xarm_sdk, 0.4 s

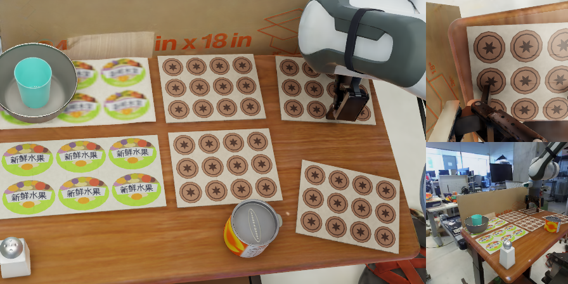R 664 -196 2, 0 0 -100, -100 5 0, 88. Camera 159 196 861, 43 -20 -88, -8 -98 19
arm.set_servo_cartesian([664.0, -196.3, 1.7, -179.8, -0.1, -92.9])
arm.set_gripper_position(847)

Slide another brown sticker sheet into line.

arm.set_servo_cartesian([670.0, -180.9, -11.1, -180.2, 0.2, -89.6])
arm.set_gripper_position(846)
